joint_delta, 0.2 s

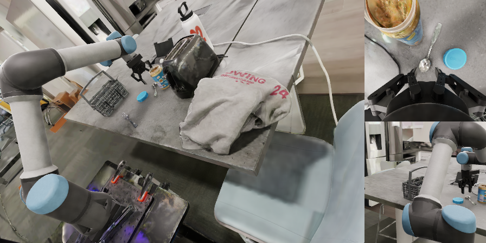R joints -169 -46 72 -113 -93 128, 700 259 52, -3 -7 -100, -89 45 0, 53. Camera 134 -720 501, 39 70 -60, 47 -71 -52

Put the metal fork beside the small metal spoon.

R516496480522498459501
